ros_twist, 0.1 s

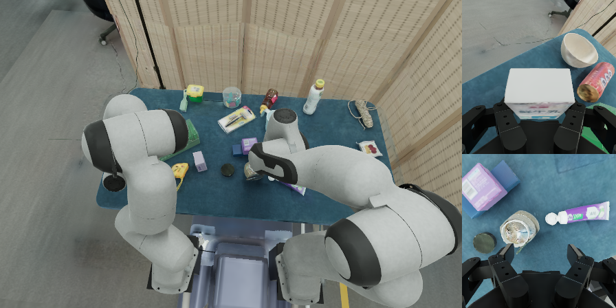R 352 -105 176, 0 0 -100, -44 -90 0, 75. L 383 543 90, 67 33 -67, 67 -66 34, 62. Camera -113 26 1106, 47 3 -88, 8 -100 1

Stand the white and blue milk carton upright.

right_twist: {linear: {x: 0.000, y: 0.000, z: 0.000}, angular: {x: 0.00, y: 0.00, z: 0.00}}
right_gripper: {position: 0.075}
left_twist: {linear: {x: -0.009, y: 0.003, z: -0.003}, angular: {x: 0.83, y: 0.46, z: -0.80}}
left_gripper: {position: 0.024}
